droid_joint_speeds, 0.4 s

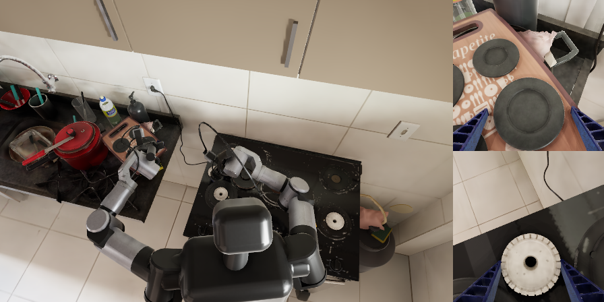R joints -71 -27 48 -80 -57 72 -80, 500 39 7, 35 40 -85, 75 -66 0, 68. L joints -61 70 -45 -89 43 57 35, 624 352 131, 79 13 -60, 18 -98 1, 99. Camera -141 22 1251, 52 -4 -85, -10 -99 -2

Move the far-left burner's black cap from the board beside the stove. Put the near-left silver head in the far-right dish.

[-0.08, -0.06, -0.06, -0.09, -0.07, 0.12, 0.05, 0.48, 0.00, 0.00, 0.00, 0.00, 0.00, -0.01, 0.01, 0.33]
